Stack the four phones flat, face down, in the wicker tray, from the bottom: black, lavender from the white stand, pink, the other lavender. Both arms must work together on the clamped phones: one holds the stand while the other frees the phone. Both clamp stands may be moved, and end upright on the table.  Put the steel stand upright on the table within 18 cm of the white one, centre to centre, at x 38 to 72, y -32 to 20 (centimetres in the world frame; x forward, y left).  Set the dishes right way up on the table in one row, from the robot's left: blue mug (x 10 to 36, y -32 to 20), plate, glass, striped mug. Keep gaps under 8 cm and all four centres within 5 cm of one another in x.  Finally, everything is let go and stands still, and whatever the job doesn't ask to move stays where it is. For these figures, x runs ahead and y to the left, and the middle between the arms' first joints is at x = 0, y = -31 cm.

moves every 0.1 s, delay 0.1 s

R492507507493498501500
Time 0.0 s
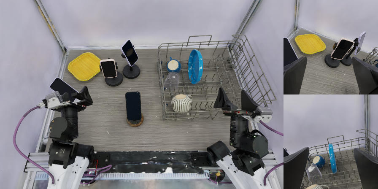C560 R586650342508457590598519501087 L430663351483489598593466513088

R485513515487497502500
R469520523479493501500
R461522528474493499500
R455519525473494499500
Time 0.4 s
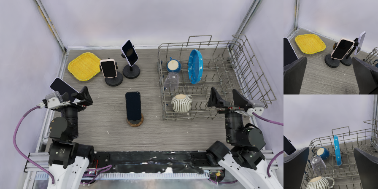C560 R577657348499475597598518506087 L430663351483489598593466513088

R450519521473494501500
R443520516474494500500
R440521512475496500500
R438521508477498499500
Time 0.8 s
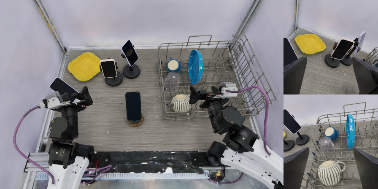C560 R560664354490501599598514510087 L430663351483489598593466513088

R437521505478499499500
R437522501481501498500
R437521498483503498500
R437521494485504498500
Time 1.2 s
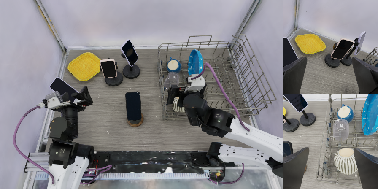C560 R537674357486527595599508512087 L430663351483489598593466513088

R438520493486505498500
R440520491488506499500
R441522490489506498500
R441525489491506498500
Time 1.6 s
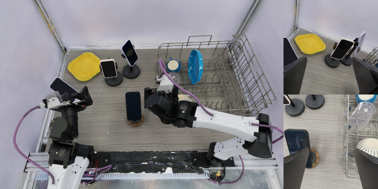C560 R512686355489546588599502511087 L430663351483489598593466513088

R441526490492506497500
R447524496494505499500
R453521501496503500500
R472514508498502501500
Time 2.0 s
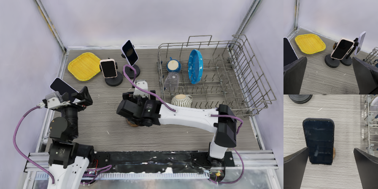C560 R495696353494553584600497508087 L430663351483489598593466513088

R484507512500502501500
R493498510501502502500
R494491509502501504500
R494489507502501504500
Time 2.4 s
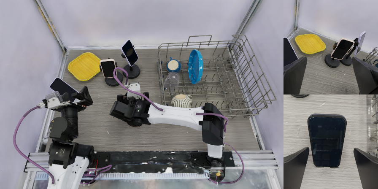C560 R491703355497556583600495507087 L430663351483489598593466513088

R494488505502501504500
R494488504502500504500
R495488504502500504500
R496491504502500503500
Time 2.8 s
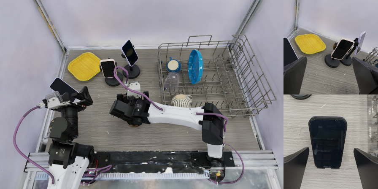C560 R490702355496555583600496507087 L430663351483489598593466513088

R498493503
R499494502
R500495501
R501497501
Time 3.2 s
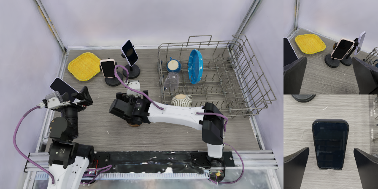C560 R489701356495555584600498507087 L430663351483489598593466513088

R501497501
R501498501
R501498501
R501498500
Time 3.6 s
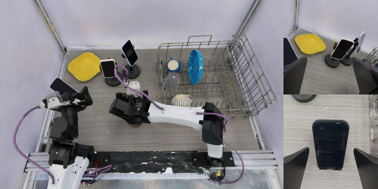C560 R489700356495554584600498508087 L430663351483489598593466513088

R501498500
R501498500
R501498500
R501498500
R501498500
R501498500
R499500504
R497502508500502501500
R495506515
R493510519
R493518522
R493525522
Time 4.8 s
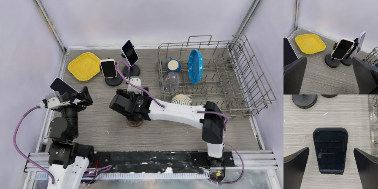C560 R489699361496553585600502504087 L430663351483489598593466513088

R493527519498499497500
R493528516498498497500
R495528510497498497500
R496528506496498496500
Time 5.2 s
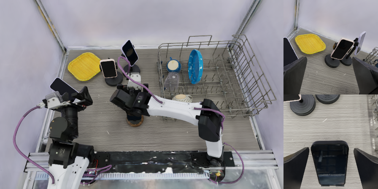C560 R488700368497551586600502502087 L430663351483489598593466513088

R498529502495498495500
R498529499495497495500
R497527497495497495500
R497525496495497496500
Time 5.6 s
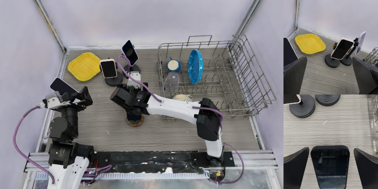C560 R488701369497551586600502502087 L430663351483489598593466513088

R498525496495497496500
R498525496495497496500
R499524497496498496500
R499517498497499497500
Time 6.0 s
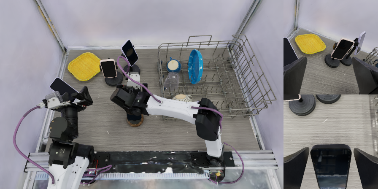C560 R488704369497553585600500504087 L430663351483489598593466513088

R499508499
hold
R501496500
R501496500
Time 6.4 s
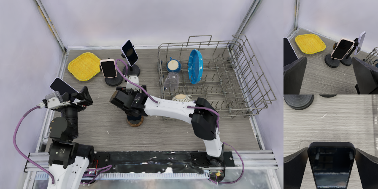C560 R487708368497555584600497505087 L430663351483489598593466513088

R501496500
R501496500
R501496500
R501496500
R501496500
R501497500
R501497500
R501497500500500500460
R501497500500500500460
R501497500500500500460
R500497500500500501460
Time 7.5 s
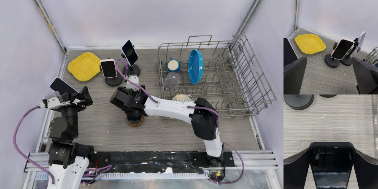C560 R487708368497555584600497505076 L430663351483489598593466513088

R500497500500500500460
R500497500500500500460
R502493503
R503490505499499498490
R504481507
R505472508499500497490
R501458504499499499490
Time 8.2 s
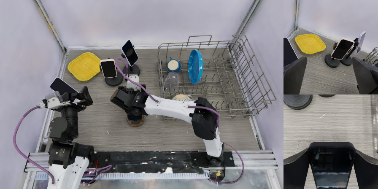C560 R489707369499556583600495504076 L430663351483489598593466513088

R495448499500498503490
R487448494499495509490
R483450490497492515490
R480452491496490522490
